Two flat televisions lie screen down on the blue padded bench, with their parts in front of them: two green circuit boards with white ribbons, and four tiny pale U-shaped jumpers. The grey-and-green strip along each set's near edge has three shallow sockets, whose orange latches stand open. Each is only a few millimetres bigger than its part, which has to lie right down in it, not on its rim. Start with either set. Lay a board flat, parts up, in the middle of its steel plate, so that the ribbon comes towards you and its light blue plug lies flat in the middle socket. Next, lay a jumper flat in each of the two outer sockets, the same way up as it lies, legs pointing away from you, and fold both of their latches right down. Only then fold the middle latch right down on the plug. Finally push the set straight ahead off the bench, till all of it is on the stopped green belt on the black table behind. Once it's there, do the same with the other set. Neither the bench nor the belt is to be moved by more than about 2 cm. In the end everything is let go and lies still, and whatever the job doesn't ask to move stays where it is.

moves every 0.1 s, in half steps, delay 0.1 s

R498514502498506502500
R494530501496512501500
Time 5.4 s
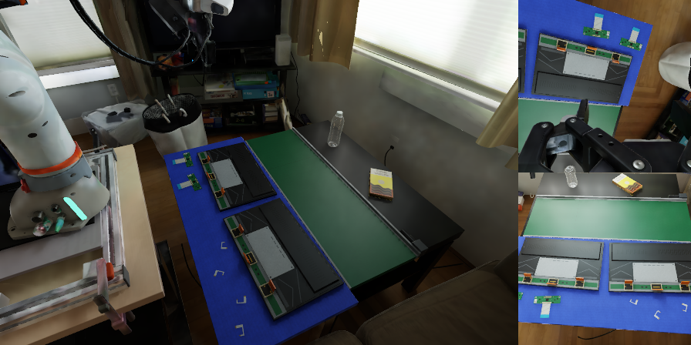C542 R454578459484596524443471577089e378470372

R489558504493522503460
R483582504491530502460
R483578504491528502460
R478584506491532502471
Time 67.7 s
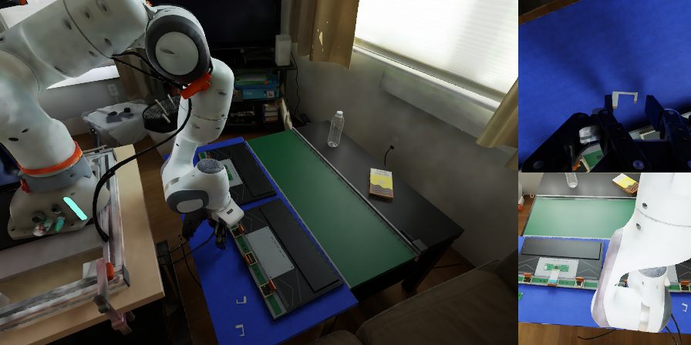C542 R468708390501600500495500600042e460541391

R500504498502508502500
R500504498502510502500
R500506500502508502500
R498506500502508502500
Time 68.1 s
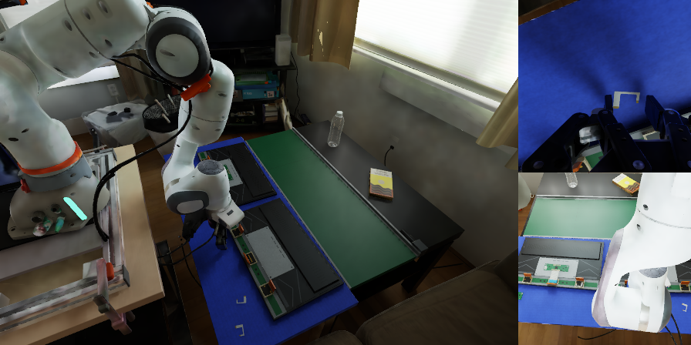C542 R468709390501600500496500600042e460542391

R498506500502508502500
R498506500502508502500
R498506500502506502500
R498506500502506502500
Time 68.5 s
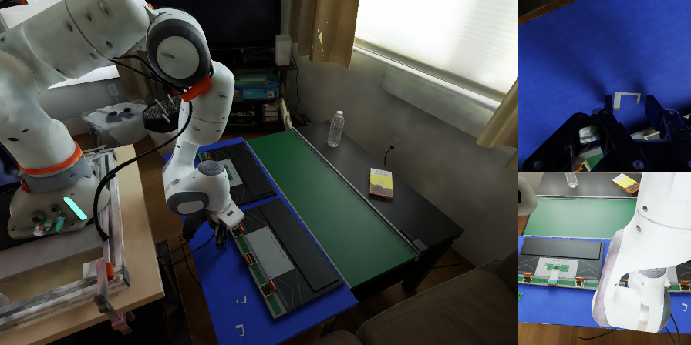C542 R468710390501600499497501600042e460542391

R498506500502506502500
R498506500502506502500
R500506500502506502500
R500506500502506502500
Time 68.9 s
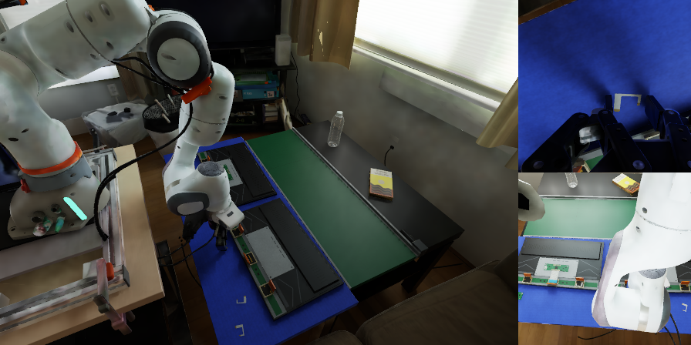C542 R468710390501600499497501600042e460543391

R498506500502506502500
R498506500502506502500
R498506500502506502500
R498506500502506502500
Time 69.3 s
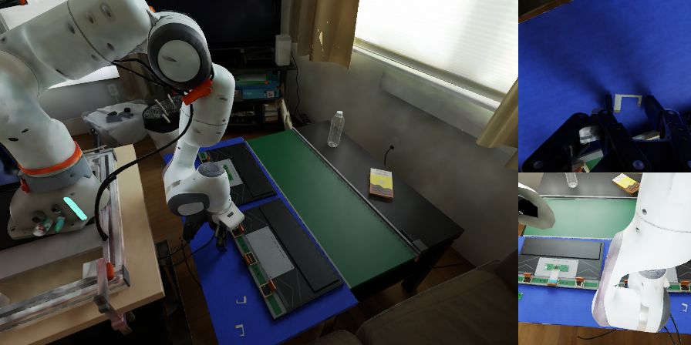C542 R468711390501600499497501600042e460544391

R498508500502506502500
R498508500502506502500
R498508500502506502500
R498508500502506502500
R498508500502506502500
R498508500502506502500
R498508500502506502500
R498508500502506502500
R498508500502506502500
R498508500502506502500
R498504500502506502500
R498500500502506502500
R498500500502506502491
R498500500502506502491
R498500498502506502489
R498500491500506502500
R498500491500506502468
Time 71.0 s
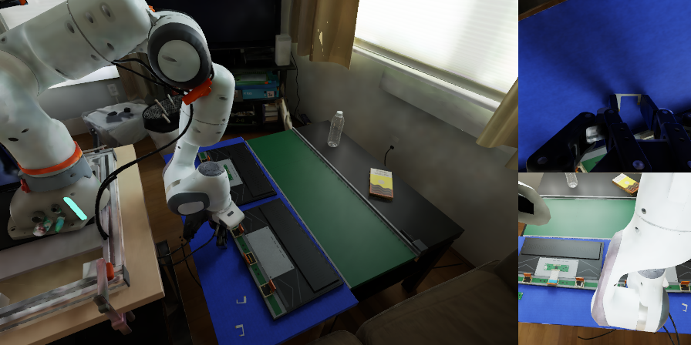C542 R468711391501600500497500600030e460544391

R498498489500506502472e503498488
R496498489500506502473
R496498489500506502473
R496498489500504502473
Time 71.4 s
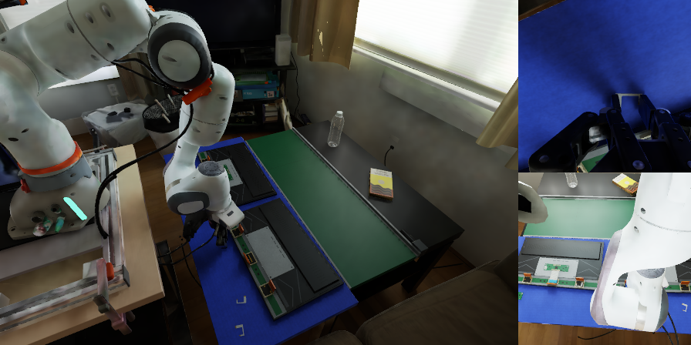C542 R468711391501600500498500600028e460544391

R496498489
R498498489
R498498489
R498498489
R498498489
R498498489
R498498489
R498498489
R498498489
R498498489
R498498489
R498498489
R498482489
R498466489
R495436493502500502490
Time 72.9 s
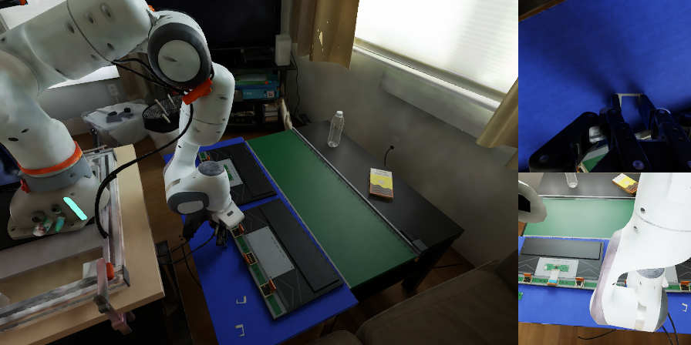C542 R468711391501600500499500600028e460543391

R495408497
R483400523502496502490
R473404547501494504490
R462416570499492506490
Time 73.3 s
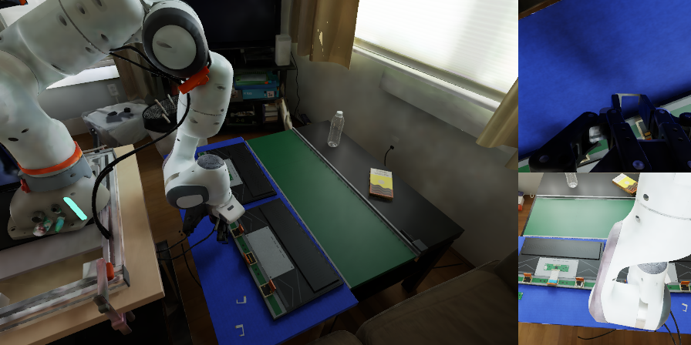C542 R469703392502600501498499600028e459537392

R456438582499492506490
R452456588497492505490
R452468588496494507490
R463476559496498507490
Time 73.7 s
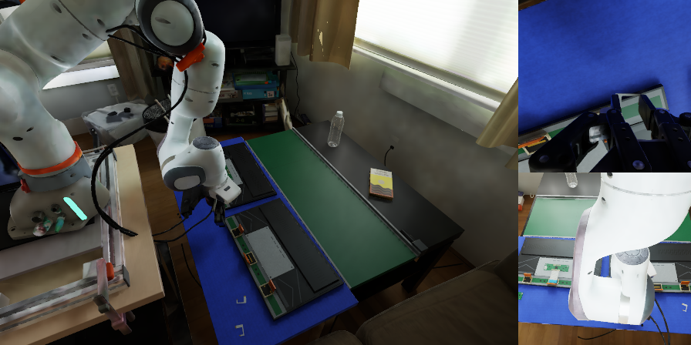C542 R465697406503600502491498600028e454530400

R465478558496500507490
R468480563497500505490
R467480575497500505490
R474482562497500505490
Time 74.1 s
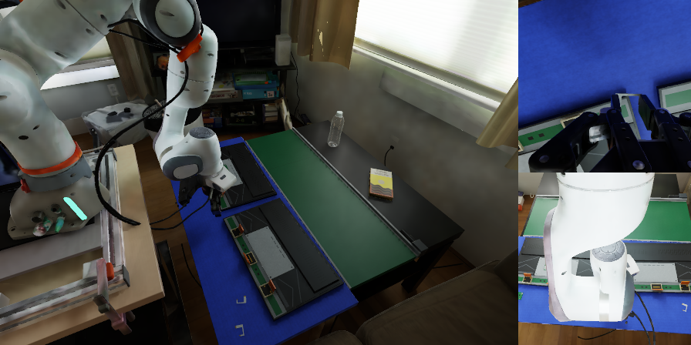C542 R461696416502600502488499599028e450529409

R475484568497500505490
R476484573497500505490
R474484580497500505490
R480484565
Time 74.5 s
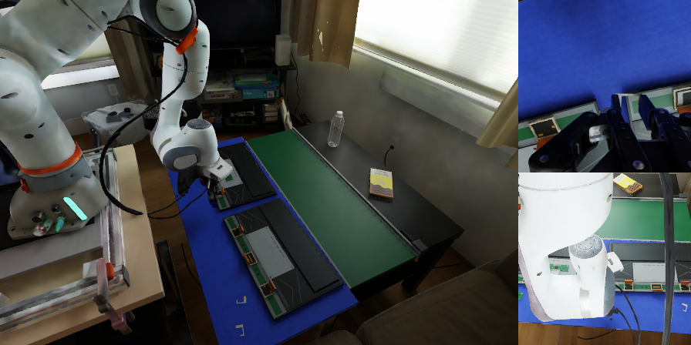C542 R457696427502600501484499599028e444528417

R479484569497500503490
R476486573497500503490
R474486580497498505490
R478486565497500505490
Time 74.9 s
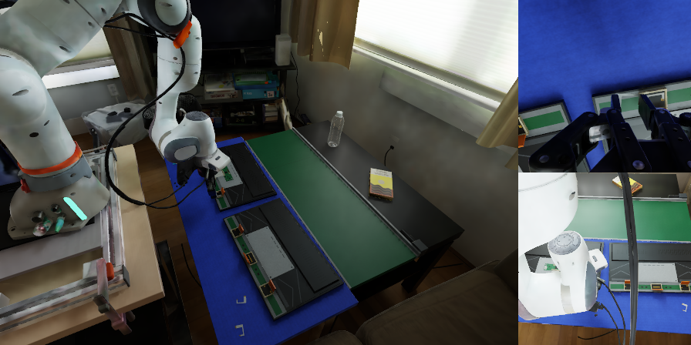C542 R454696439502600502481499598028e438528425

R479486569497500505490
R478486571497500505490
R476486581497500505490
R480486563
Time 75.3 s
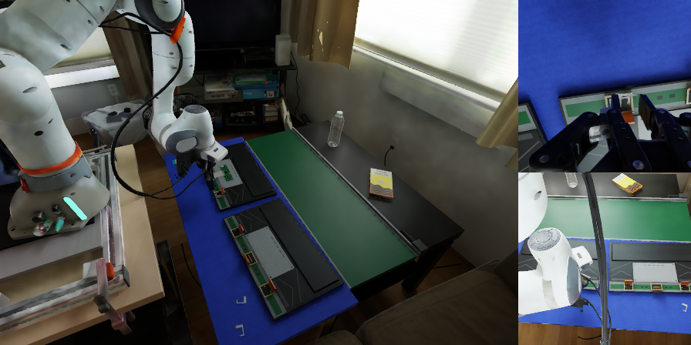C542 R450696450501600502478498597028e432528430

R479486567495500503490
R478486571495500503490
R477488579495498503490
R485488560
